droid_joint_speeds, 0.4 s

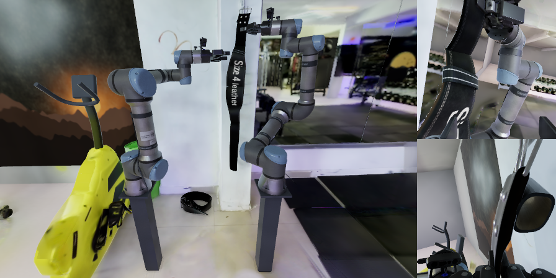R joints 46 -27 -75 -72 26 4, 392 -248 1513, 31 95 5, 94 -30 -16, 9. L joints -114 -88 -88 -3 30 -12, 323 -161 1368, 11 -99 0, -97 -11 21, 88. Camera -843 -76 1275, 93 5 -35, 4 -100 -4

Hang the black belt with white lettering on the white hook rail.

[0.00, 0.01, -0.02, 0.03, 0.00, -0.01, 1.00, 0.00, 0.00, 0.00, 0.00, 0.00, 0.00, 0.00]
